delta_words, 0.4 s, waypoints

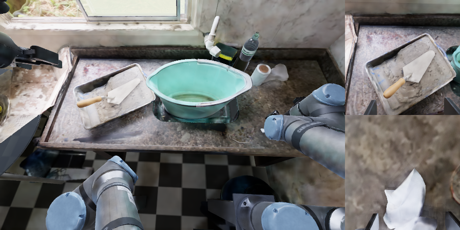R 466 730 265, 0 100 0, 71 -1 -70, 87. L -362 341 324, 4 88 47, 100 -3 -2, 87. Camera 743, -2 90 44, 100 3 0

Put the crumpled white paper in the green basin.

R down 8 tipaway 0 open 1
